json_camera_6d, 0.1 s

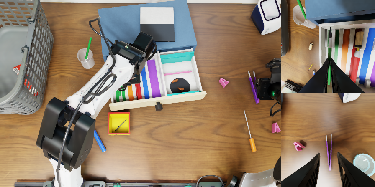R 431 -37 887, -3 -30 95, 100 -4 2, 39. L -75 -51 848, -27 10 96, 96 -5 28, 7. Camera 898, 0 -33 -94
{"right": {"position": [0.431, -0.037, 0.887], "rotation": [-0.031, -0.952, -0.303, 0.999, -0.038, 0.017], "gripper": 0.039}, "left": {"position": [-0.075, -0.051, 0.848], "rotation": [-0.076, -0.994, 0.085, 0.959, -0.049, 0.280], "gripper": 0.007}}

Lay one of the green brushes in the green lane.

{"right": {"position": [0.431, -0.037, 0.887], "rotation": [-0.032, -0.952, -0.303, 0.999, -0.039, 0.017], "gripper": 0.040}, "left": {"position": [-0.081, -0.033, 0.874], "rotation": [-0.063, -0.989, 0.134, 0.952, -0.019, 0.306], "gripper": 0.000}}
